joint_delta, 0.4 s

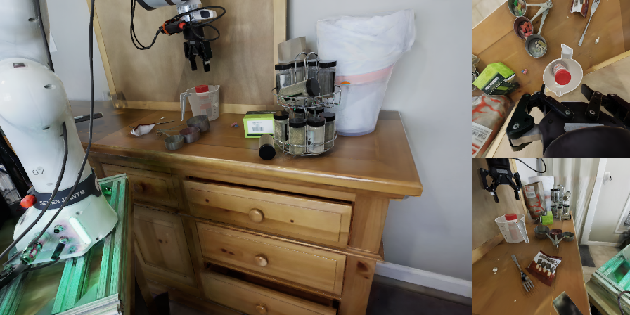R joints 23 13 26 -107 -9 119 34, 422 442 190, 4 0 -100, -33 94 -1, 88. Camera 212 -599 351, 26 85 -46, 94 -33 -9

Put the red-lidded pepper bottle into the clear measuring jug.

R493452502488541456466500
